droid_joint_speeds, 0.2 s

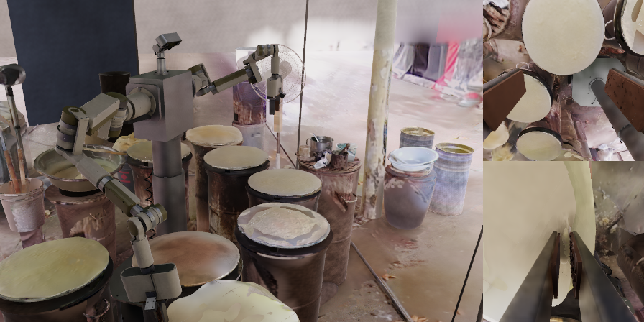R joints -21 13 -60 -77 -61 -125, 445 -837 84, 18 5 -98, -95 -25 -18, 8. L joints -25 36 -107 -110 105 -56, 419 379 417, 0 1 -100, 1 -100 -1, 84. Camera 985 -1676 916, -32 88 -34, 94 34 0

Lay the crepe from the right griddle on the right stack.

[-0.06, 0.02, 0.02, 0.01, 0.06, -0.01, 1.00, 0.00, 0.00, 0.00, 0.00, 0.00, 0.00, 0.00]
